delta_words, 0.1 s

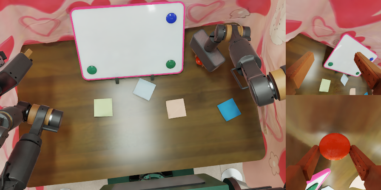R 233 1065 332, 0 100 0, 55 0 -84, 38. L -351 760 244, 11 65 75, 82 -49 30, 53. Camera 1132, 0 98 17, 100 0 0

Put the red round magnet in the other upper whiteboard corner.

R left 5 up 9 near 1 tipaway 1 tipleft 1 close 3 L close 1
